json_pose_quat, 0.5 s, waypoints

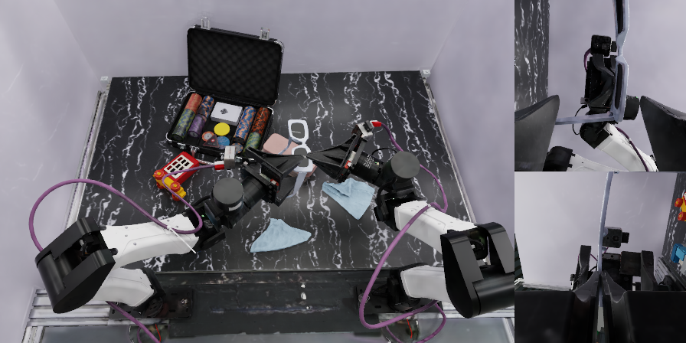R 265 -92 269, 49 86 12, 4 12 -99, 4. L 239 -47 252, 74 -67 -5, 4 -2 100, 86. Camera -180 29 965, 50 1 -86, -2 -100 -2
{"right": {"position": [0.265, -0.092, 0.269], "rotation": [0.726, -0.639, 0.176, -0.181], "gripper": 0.004}, "left": {"position": [0.239, -0.047, 0.252], "rotation": [0.633, 0.660, 0.298, 0.276], "gripper": 0.086}}

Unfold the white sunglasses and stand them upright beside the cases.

{"right": {"position": [0.266, -0.092, 0.270], "rotation": [0.726, -0.637, 0.180, -0.187], "gripper": 0.000}, "left": {"position": [0.229, -0.048, 0.253], "rotation": [0.643, 0.657, 0.299, 0.257], "gripper": 0.087}}
